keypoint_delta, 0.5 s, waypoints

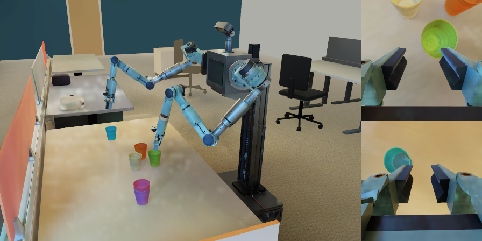R -507 680 2127, -15 96 -23, -59 10 80, 25. L -131 739 1617, -23 96 16, 22 -11 97, 44. Base. Head 0 51. Camera 884, 0 34 94, 100 0 0

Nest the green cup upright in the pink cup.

R500500500503500496497501503 L476542508498503486503499511 B500500500
